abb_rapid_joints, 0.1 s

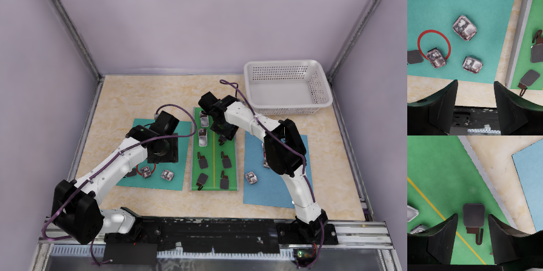R joints 41 131 111 -61 25 71, 386 -31 43, 36 -22 -91, -54 -84 -1, 49. L joints -29 75 59 -54 -11 -29, 235 192 120, 37 1 -93, 3 -100 0, 55. Camera -157 25 954, 51 3 -86, 1 -100 -3
T_ROB_R: MoveAbsJ [40.6,131.0,111.1,-60.7,24.9,71.0], vmax, fine, tool0;
T_ROB_R: g_MoveTo 49.2;
T_ROB_L: MoveAbsJ [-29.1,75.5,59.3,-54.3,-11.4,-29.4], vmax, fine, tool0;
T_ROB_L: g_MoveTo 54.9;

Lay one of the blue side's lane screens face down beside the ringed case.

T_ROB_R: MoveAbsJ [40.5,131.9,112.3,-62.2,24.9,70.9], vmax, fine, tool0;
T_ROB_R: g_MoveTo 19.8;
T_ROB_L: g_MoveTo 54.6;
